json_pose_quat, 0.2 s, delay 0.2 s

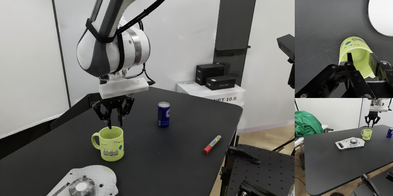R 534 -157 152, 1 -1 -100, 60 80 0, 32. Camera 155 371 540, 40 -82 -42, -90 -44 0
{"arm": {"position": [0.534, -0.157, 0.152], "rotation": [0.008, 0.315, 0.949, -0.005], "gripper": 0.032}}

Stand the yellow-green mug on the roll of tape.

{"arm": {"position": [0.534, -0.197, 0.146], "rotation": [-0.003, 0.349, 0.937, -0.001]}}
